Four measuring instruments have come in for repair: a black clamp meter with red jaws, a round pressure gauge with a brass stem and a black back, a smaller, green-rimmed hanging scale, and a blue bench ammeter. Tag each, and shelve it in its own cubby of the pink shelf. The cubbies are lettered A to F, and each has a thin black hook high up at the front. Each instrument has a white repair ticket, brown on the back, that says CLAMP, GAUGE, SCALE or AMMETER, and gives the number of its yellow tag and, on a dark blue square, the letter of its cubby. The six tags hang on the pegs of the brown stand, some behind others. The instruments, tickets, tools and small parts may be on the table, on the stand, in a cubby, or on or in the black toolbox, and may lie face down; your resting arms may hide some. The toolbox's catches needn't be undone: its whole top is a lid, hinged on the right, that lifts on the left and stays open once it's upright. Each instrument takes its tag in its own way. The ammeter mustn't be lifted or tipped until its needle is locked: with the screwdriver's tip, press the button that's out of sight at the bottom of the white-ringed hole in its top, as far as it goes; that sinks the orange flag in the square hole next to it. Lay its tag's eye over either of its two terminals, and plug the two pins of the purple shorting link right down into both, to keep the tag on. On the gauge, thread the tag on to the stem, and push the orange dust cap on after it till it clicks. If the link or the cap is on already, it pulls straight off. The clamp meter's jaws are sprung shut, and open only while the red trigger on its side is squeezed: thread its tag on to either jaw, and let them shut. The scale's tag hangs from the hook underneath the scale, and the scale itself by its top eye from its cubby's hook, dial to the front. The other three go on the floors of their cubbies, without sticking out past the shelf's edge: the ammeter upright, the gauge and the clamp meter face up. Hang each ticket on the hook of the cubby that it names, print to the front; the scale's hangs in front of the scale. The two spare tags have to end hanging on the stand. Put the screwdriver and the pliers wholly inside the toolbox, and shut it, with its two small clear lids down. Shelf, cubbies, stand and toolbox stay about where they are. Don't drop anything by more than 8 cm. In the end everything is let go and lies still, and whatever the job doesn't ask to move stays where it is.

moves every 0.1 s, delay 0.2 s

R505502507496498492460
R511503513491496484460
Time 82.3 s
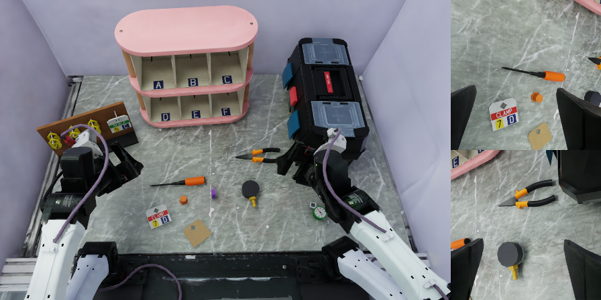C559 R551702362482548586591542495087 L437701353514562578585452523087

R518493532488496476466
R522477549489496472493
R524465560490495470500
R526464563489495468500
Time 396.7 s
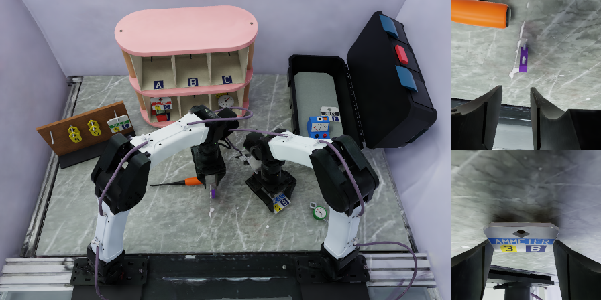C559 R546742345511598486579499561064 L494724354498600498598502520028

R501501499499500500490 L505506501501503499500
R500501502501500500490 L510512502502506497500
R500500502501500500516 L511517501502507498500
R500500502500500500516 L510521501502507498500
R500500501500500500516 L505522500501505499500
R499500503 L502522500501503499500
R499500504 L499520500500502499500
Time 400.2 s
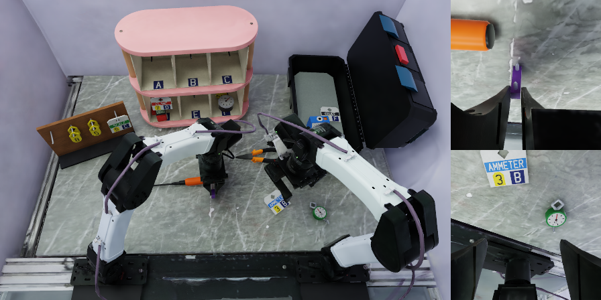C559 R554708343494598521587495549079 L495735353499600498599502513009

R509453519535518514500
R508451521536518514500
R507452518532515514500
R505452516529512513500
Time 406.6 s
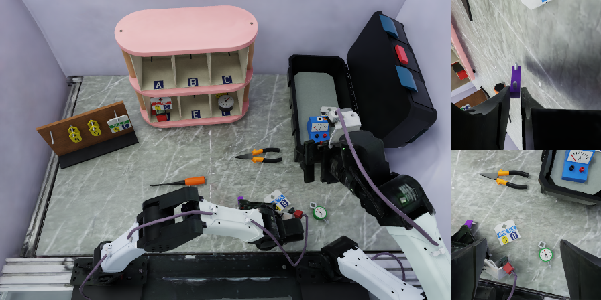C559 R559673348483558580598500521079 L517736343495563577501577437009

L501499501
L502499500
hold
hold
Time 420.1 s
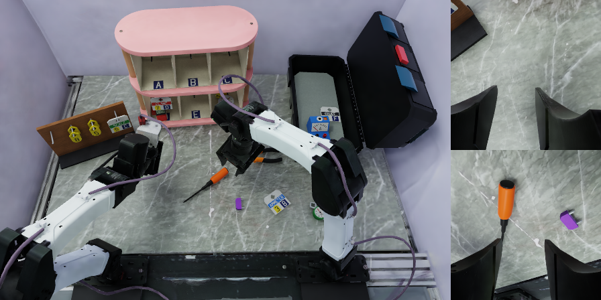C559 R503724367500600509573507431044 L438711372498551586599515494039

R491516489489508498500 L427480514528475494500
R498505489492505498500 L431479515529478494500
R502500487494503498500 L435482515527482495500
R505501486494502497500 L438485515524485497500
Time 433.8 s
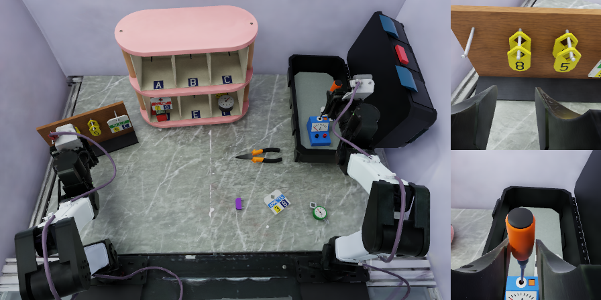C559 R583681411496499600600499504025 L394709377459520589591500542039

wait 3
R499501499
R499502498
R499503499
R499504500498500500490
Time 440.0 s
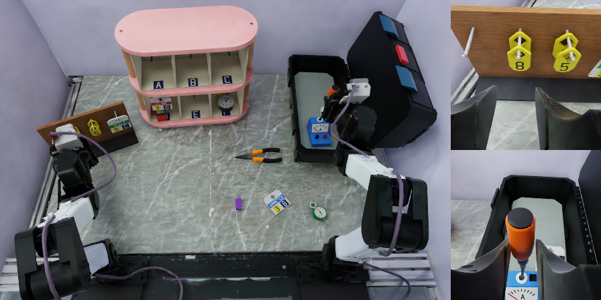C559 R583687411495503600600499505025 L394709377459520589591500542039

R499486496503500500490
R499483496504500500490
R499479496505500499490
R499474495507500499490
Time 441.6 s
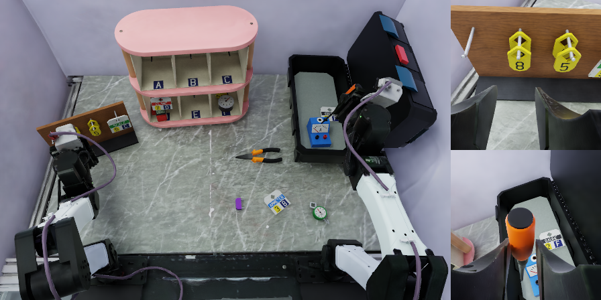C559 R587667391526514596590531471025 L394709377459520589591500542039

R507530450474528532490
R504532450474528533490
R501536450474527534490
R502541451473528534490
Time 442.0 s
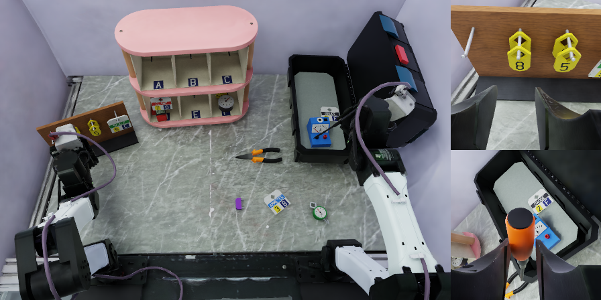C559 R589673380538543582568547444025 L394709377459520589591500542039

R503543449472530534490
R504543451473531534490
R503541452475531534490
R502541459478530533490
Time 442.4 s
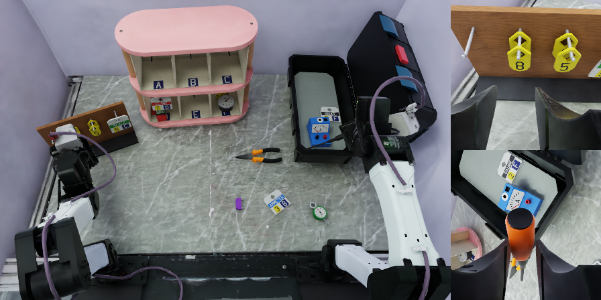C559 R590684369538572558535547419025 L394709377459520589591500542039

R501540465480528532490
R499543470481526531490
R498549471480525531490
R500559473479523530490
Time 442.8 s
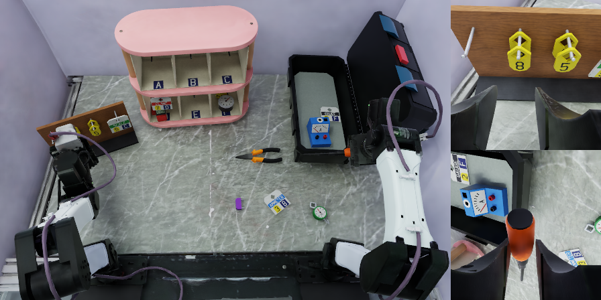C559 R593696362527590535496538407025 L394709377459520589591500542039

R503563475480522529490
R504570476482519523490
R504574479485516518490
R500569484490510511490
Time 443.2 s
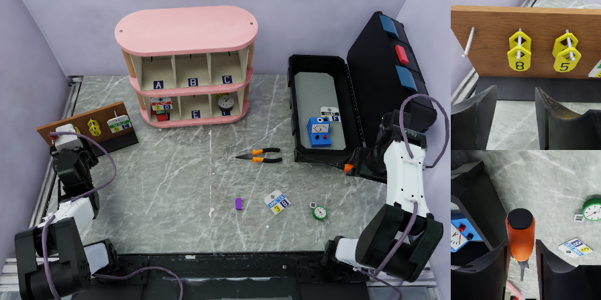C559 R597715356506599513466515407025 L394709377459520589591500542039

R499562490495506506490
R496544491496503504490
R494531489496502503490
R495516491496501503490
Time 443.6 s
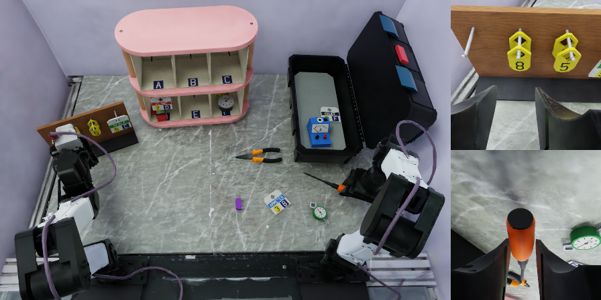C559 R596737351497600504458503409025 L394709377459520589591500542039

R495508490495501502490
R495502490495501502490
R495501489494501502490
R494501487494501503490
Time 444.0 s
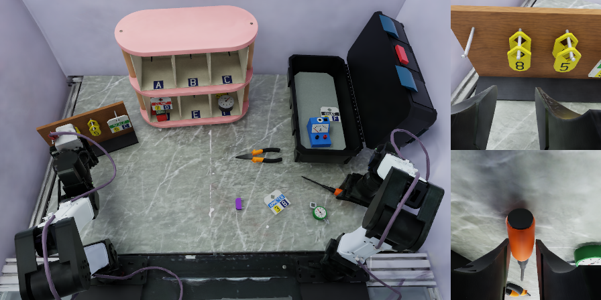C559 R597740352497600506458504409025 L394709377459520589591500542039

R494501487494501503490
R494501487494501503490
R494501487494501503490
R495501489495501502490
R497501492496500501490
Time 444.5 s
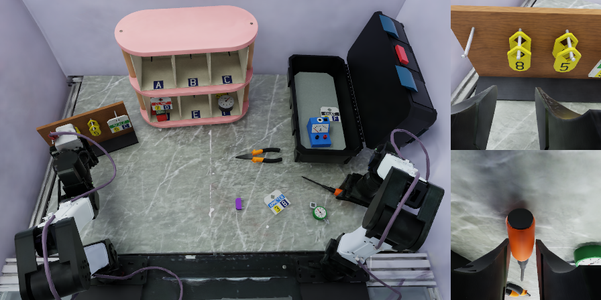C559 R596741350496600504458502409025 L394709377459520589591500542039

R498500496
hold
hold
hold
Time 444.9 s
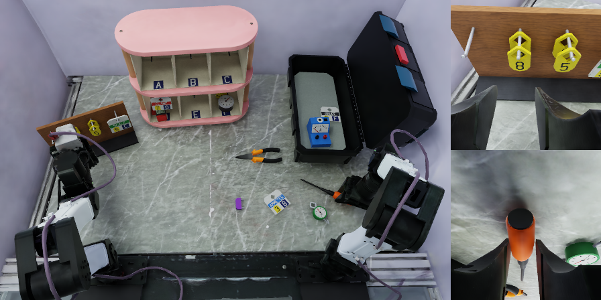C559 R595741348494600500457498410025 L394709377459520589591500542039

R502500502
R502500502
R502500501
R502500502
R502499502
R501499502
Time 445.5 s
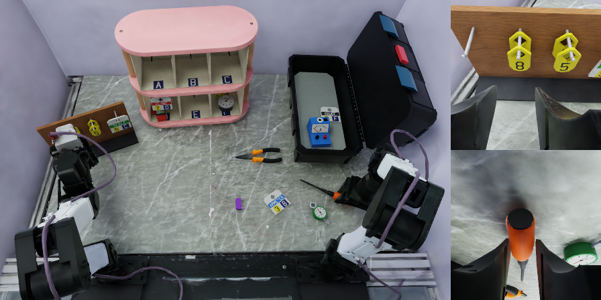C559 R595741348495600500457497410025 L394709377459520589591500542039

R501499502
R501499502
R501499502
R501499502
R501499502
R501499502501500500516
R501499502501500500516
R501499502501500500515
R501499502
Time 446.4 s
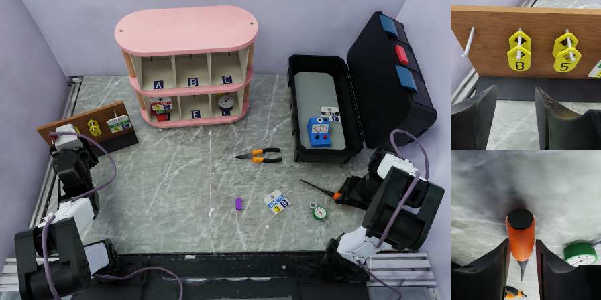C559 R595741348495600499457497410038 L394709377459520589591500542039

R500499502
R500499502
hold
R497487495498500502500
R494474489495499503500
R488460489496494502540
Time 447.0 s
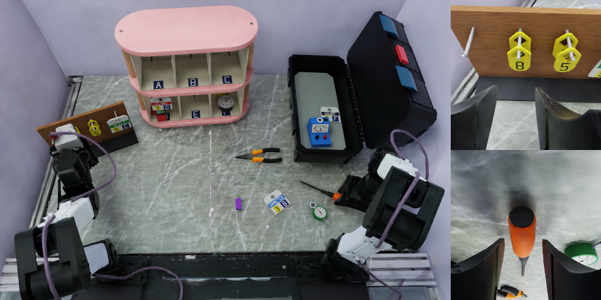C559 R595740348495600499457497410040 L394709377459520589591500542039

R482452489497489501540
R473451488497480499531
R466453487496473498500
R465456492497467496500
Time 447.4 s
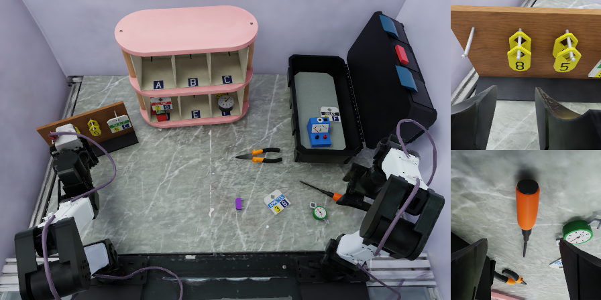C559 R594727350497600502463501407080 L394709377459520589591500542039

R468458497498465494500
R471460506500462493500
R473461513502460492500
R476466517502458491500
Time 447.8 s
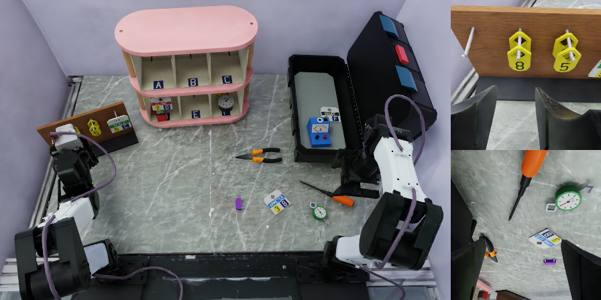C559 R583713353501600506497506400081 L394709377459520589591500542039

R479473520502457491500
R483480522501457490500
R487483524502456490500
R491488529503456489500
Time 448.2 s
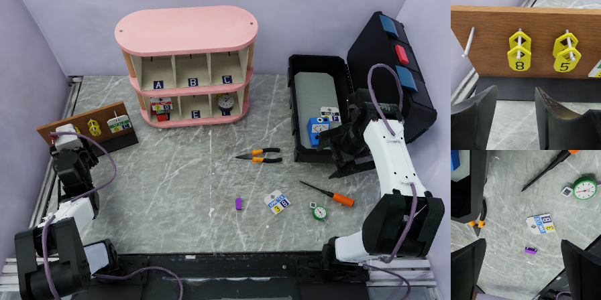C559 R575702363504599515537513408081 L394709377459520589591500542039

R494491532504455488500
R496496537506454488500
R498499543507453489500
R501503549509453489500
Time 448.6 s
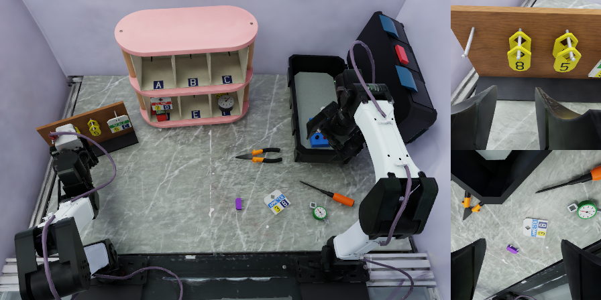C559 R572698374505598522575511435081 L394709377459520589591500542039

R502507553510452490500
R506513555510451490500
R508517556510451490500
R517526556507459492500
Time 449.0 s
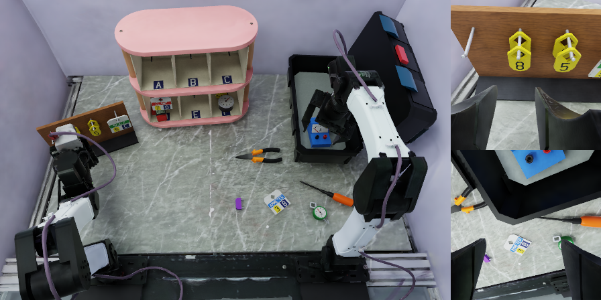C559 R574701387503596528596505473081 L394709377459520589591500542039

R524533554505467493500
R526532546503479496500
R522529537502487499500
R511514525503492500500
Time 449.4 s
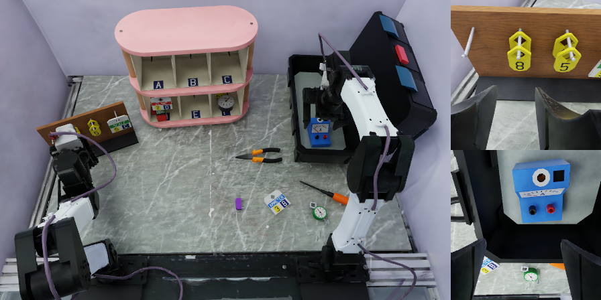C559 R581712400501596528600499500081 L394709377459520589591500542039

R503503518505495501500
R499497512505496502500
R498496510505497502500
R498496509504498502500
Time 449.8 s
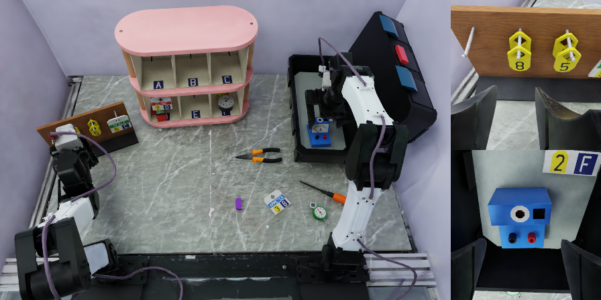C559 R583716403501596528600498504081 L394709377459520589591500542039

R498496508504498502500
R499496507504499502500
R499497505503499501500
R500498503
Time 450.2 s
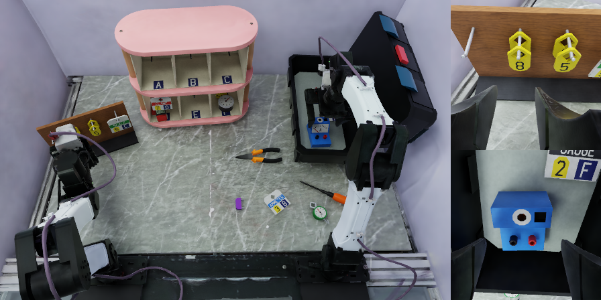C559 R582715405499595531600499506081 L394709377459520589591500542039

hold
hold
hold
hold
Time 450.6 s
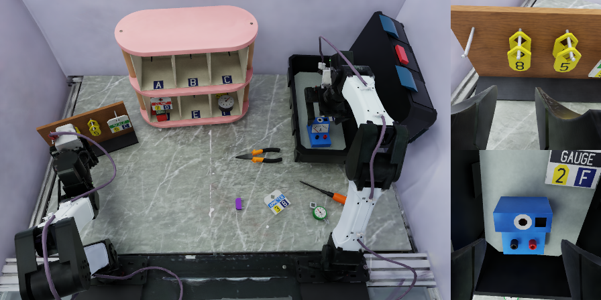C559 R582715406498595532600499507081 L394709377459520589591500542039

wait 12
R500503502501500500500
R500507505503500500500
R500512504503500500500
R500516502
R500516502
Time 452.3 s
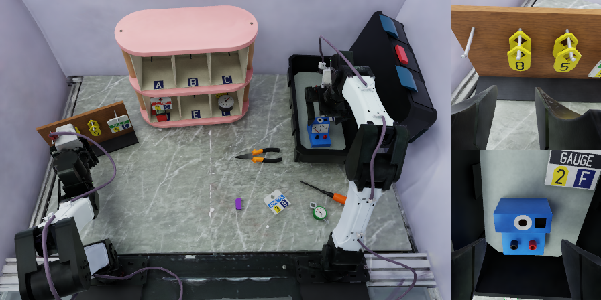C559 R582717405498594533600499507081 L394709377459520589591500542039

R500515503
R500513505
R500512505
R500510505
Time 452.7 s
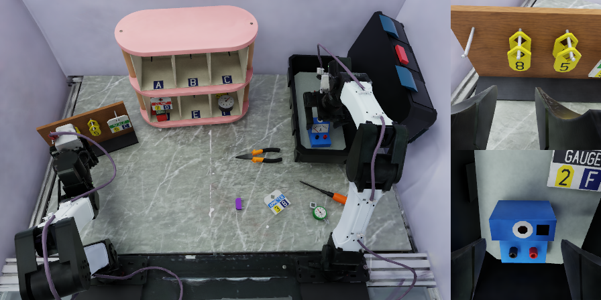C559 R582720405498594533600499507081 L394709377459520589591500542039

R500511503500500500500
R500512501
R500514500
R500515499498500501500
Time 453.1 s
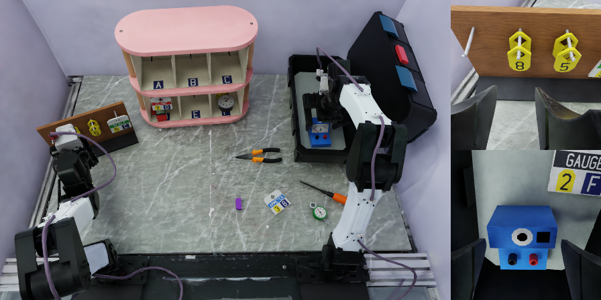C559 R582722406499594535600499506081 L394709377459520589591500542039

R500512500
R500509501
R500509501
R500509501
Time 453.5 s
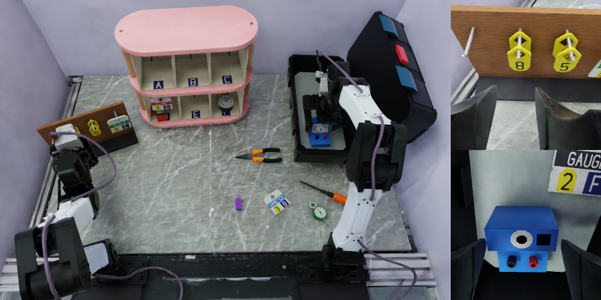C559 R582723405499594534600499506081 L394709377459520589591500542039

R499509501
R499509501
R499509500
R499509499
R499508499
R500506498
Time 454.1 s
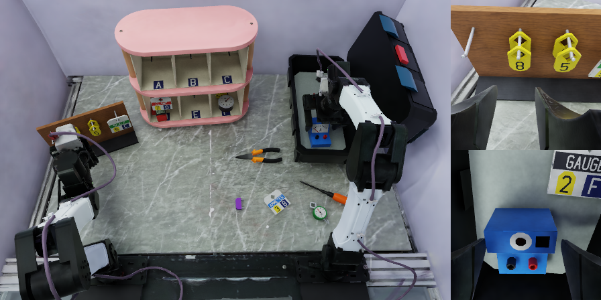C559 R582724406498594535600500506081 L394709377459520589591500542039

R500503499
hold
hold
hold
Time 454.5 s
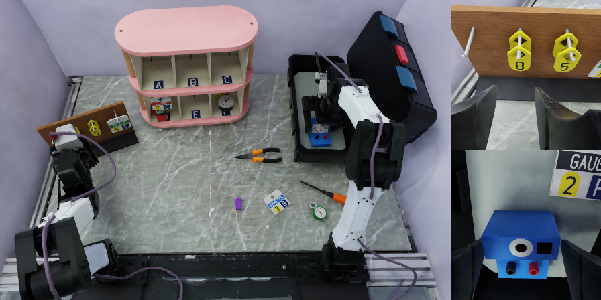C559 R582725406498594533600500506081 L394709377459520589591500542039

R500499500500500499460
R500499500500500499460
R500499500500500500460
R500499500500500500460
R500500500500500500460
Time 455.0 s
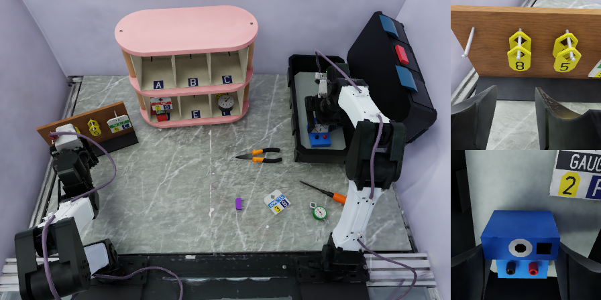C559 R582725406498594533600500506062 L394709377459520589591500542039

R500499500500500500460
R500488493497500500490
R499476486494500500490
R499459486494500500490
R500445491496500500490
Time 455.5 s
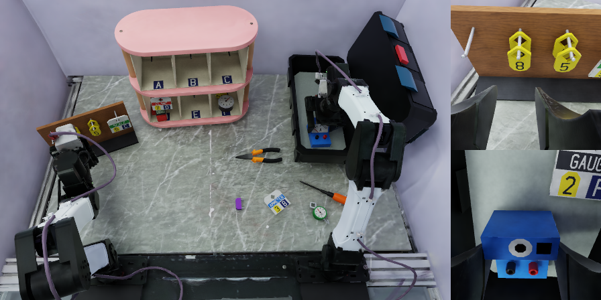C559 R582725404498595531600500506062 L394709377459520589591500542039

R500441502502500500490
R500444506504501500490
R500464502
R500479498
